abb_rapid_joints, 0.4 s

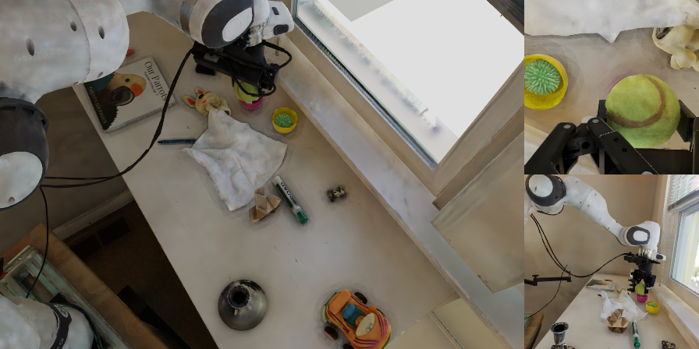R joints 7 23 -6 -95 3 117 -13, 658 20 65, -2 0 -100, -23 97 0, 62. Camera 234 -392 812, 33 30 -90, 65 -76 -1
MoveAbsJ [7.2,22.6,-6.4,-95.2,2.7,117.1,-12.8], vmax, fine, tool0;
g_MoveTo 62.1;

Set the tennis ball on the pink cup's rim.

MoveAbsJ [7.0,22.4,-6.2,-98.5,3.5,123.6,-13.4], vmax, fine, tool0;
g_MoveTo 46.8;
